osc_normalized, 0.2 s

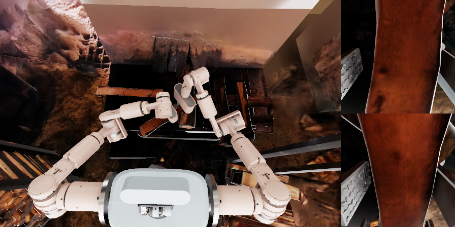R 467 -95 191, -3 3 -100, -83 -56 1, 59. L 420 -24 192, 6 -9 -99, -83 -56 0, 81. Camera 76 -30 1238, 32 0 -95, 2 -100 1

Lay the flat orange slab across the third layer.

[-0.005, -0.003, -0.008, -0.006, 0.001, 0.001, 0.57, 0.000, -0.001, 0.002, -0.001, -0.002, -0.003, -1.00]
